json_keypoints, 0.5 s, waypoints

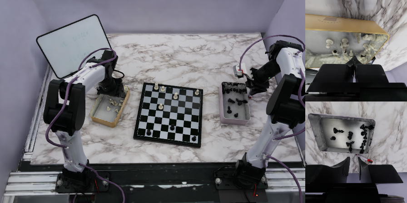R 361 -395 88, 1 39 -92, 100 -2 0, 29. L 365 171 41, 11 -8 -99, 97 -22 13, 0. Camera -169 45 953, 48 -1 -88, -2 -100 1
{"right": {"points": [359.9, -441.5, 198.9, 336.2, -394.3, 88.4, 385.4, -395.4, 88.3]}, "left": {"points": [351.1, 180.6, 159.5, 374.3, 169.1, 41.9, 355.0, 173.5, 39.3]}}

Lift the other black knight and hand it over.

{"right": {"points": [359.8, -439.4, 200.3, 336.5, -389.1, 91.0, 385.9, -390.3, 91.1]}}
